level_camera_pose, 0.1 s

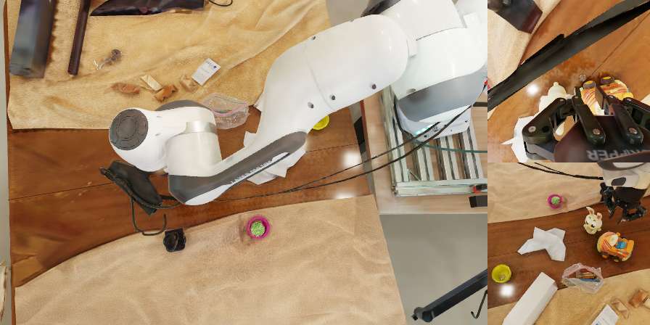R -178 874 166, 2 100 -1, -75 3 66, 31. Camera 974, 0 98 21, 100 0 0
R455719292502600499425503566031

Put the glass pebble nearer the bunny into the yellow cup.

R453724290500600500426500567030
